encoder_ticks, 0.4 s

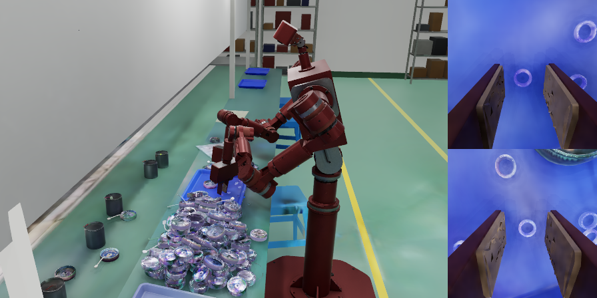R joints 152 -101 -119 -74 16 109 -28, 373 -73 21, 10 10 -99, 89 -45 5, 25. L joints 25 100 -17 -81 -36 97 -43, 365 57 17, 15 -6 -99, -57 -82 -3, 25. Camera 122 1766 844, 13 -93 -34, -99 -14 0
3775,903,692,1203,2233,3289,1729,25,2336,3189,1858,1129,1640,3154,1559,25

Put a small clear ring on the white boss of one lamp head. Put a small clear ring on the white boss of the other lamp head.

3766,908,689,1205,2232,3275,1727,24,2339,3186,1862,1132,1644,3143,1562,24
